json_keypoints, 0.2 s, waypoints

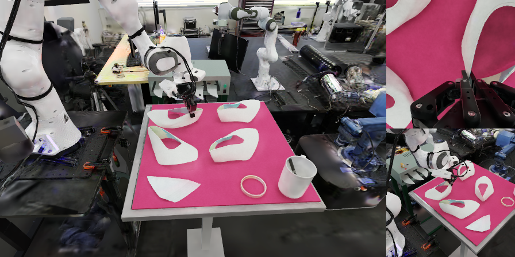R 550 118 70, 17 -11 -98, -34 93 -16, 7. Camera 531 -680 632, 2 78 -63, 100 -4 0
{"arm": {"points": [530.4, 131.0, 188.1, 554.7, 105.9, 72.5, 545.7, 130.6, 68.3]}}

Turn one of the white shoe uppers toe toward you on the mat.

{"arm": {"points": [535.9, 132.6, 184.0, 561.6, 111.3, 68.3, 554.8, 130.3, 65.1]}}
